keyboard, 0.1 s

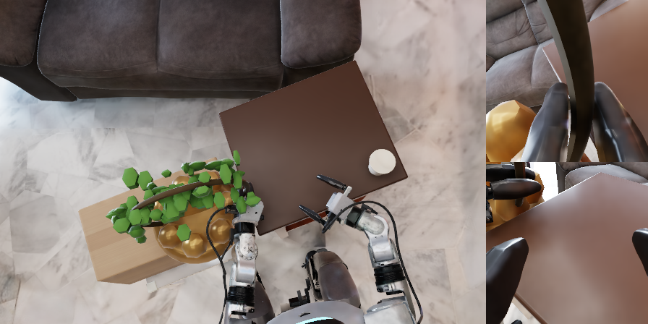R 77 1036 196, -80 22 56, 54 -12 83, 78. L -93 1062 221, -2 20 98, 94 35 -5, 16. Camera 1859, -9 96 26, 100 9 0

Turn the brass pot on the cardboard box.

R> a2 L> x16
